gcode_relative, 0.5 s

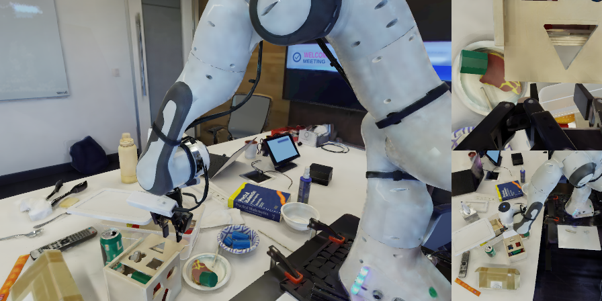R 482 224 137, -2 -1 -100, 92 40 -3, 44. Camera -100 555 651, 69 -64 -34, -67 -74 3

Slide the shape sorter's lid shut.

G91 G1 X-6.7 Y15.7 Z0.2 A-0.1 B-0.4 C0.0 S43.9
